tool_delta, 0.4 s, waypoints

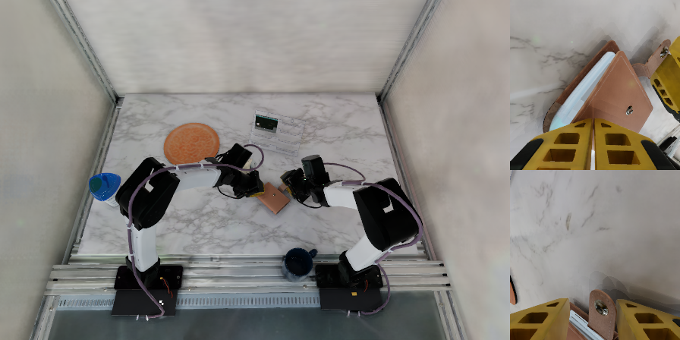R 117 933 490, -48 74 47, 51 67 -53, 30. L 27 923 451, 63 78 3, 77 -63 9, 0. Camera 954, 1 86 51, 100 -1 0

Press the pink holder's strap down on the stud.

R492482485501500500499 L503502502500502501500
